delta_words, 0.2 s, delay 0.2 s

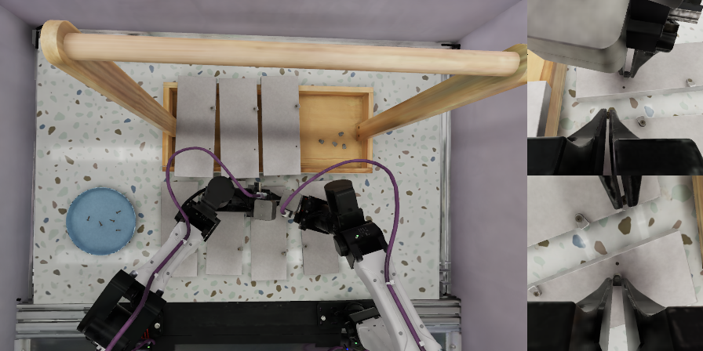R 169 853 -86, -43 89 14, 32 1 95, 9. L 92 830 -57, 98 19 -5, -4 -2 -100, 5. Camera 900, 5 100 1, 100 -5 0

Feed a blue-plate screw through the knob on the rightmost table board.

R right 2 down 9 away 3 tipnear 1 ccw 1 close 6 L tipaway 0 close 5
